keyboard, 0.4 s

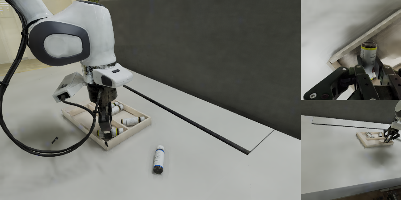R -136 336 457, -2 100 -1, -16 0 99, 24. Camera 356, -1 45 89, 100 2 0

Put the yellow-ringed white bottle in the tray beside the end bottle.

> x23
